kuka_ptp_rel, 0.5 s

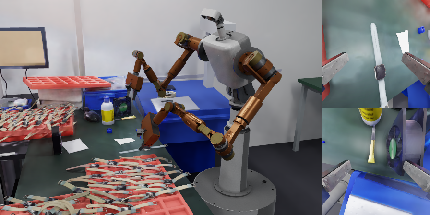R joints 140 -73 -65 -117 22 134 -6, 420 -432 146, 27 5 -96, 18 -98 0, 84. L joints 22 69 -31 -99 -32 66 -76, 517 105 71, 40 -45 -80, -16 -89 42, 84. Camera 968 1679 860, -32 -88 -34, -94 34 0

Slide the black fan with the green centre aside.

R: PTP_REL {A1 -2.56, A2 3.43, A3 2.34, A4 0.99, A5 5.16, A6 -3.14, A7 -1.48}
R: GRIP(83.6)
